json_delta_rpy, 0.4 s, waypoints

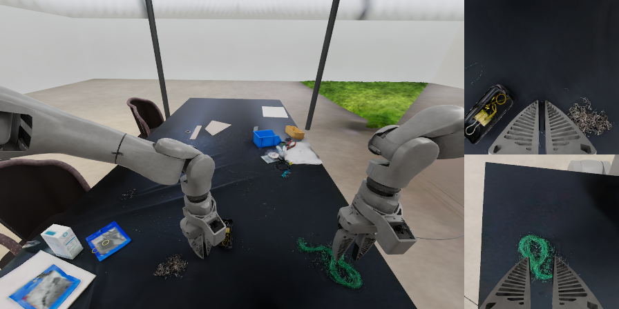R 185 -309 90, 0 0 -100, -1 100 0, 44. L 249 97 18, 0 1 -100, -63 78 1, 9. Base. Camera -118 22 589, 87 -3 -50, -3 -100 1

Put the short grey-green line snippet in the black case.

{"right": {"position": {"x": -0.3, "y": -1.4, "z": -0.8}}, "left": {"position": {"x": -0.2, "y": 1.4, "z": -3.8}, "rotation": {"roll": 0.0, "pitch": 0.1, "yaw": 0.5}, "grip": 0.08}}
